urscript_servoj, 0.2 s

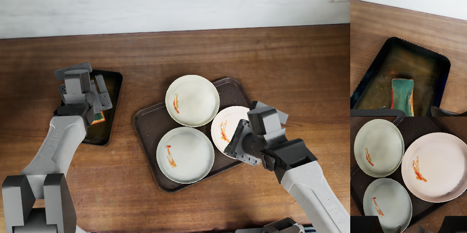R joints 15 68 50 -45 -4 39, 235 -146 139, 43 19 -88, -32 -88 -34, 29. L joints -2 101 65 -13 -8 -12, 431 253 96, 66 13 -74, 22 -98 3, 74. Camera 50 33 926, 36 -4 -93, -7 -100 1
servoj([0.2571, 1.1824, 0.8768, -0.7826, -0.0711, 0.6825]) # right
rq_move(157) # right
servoj([-0.0262, 1.7578, 1.1269, -0.2186, -0.1439, -0.2017]) # left
rq_move(0) # left

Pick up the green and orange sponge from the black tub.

servoj([0.2620, 1.1854, 0.8445, -0.7996, -0.0922, 0.6983]) # right
rq_move(158) # right
servoj([-0.0241, 1.7925, 1.0889, -0.2105, -0.1692, -0.2130]) # left
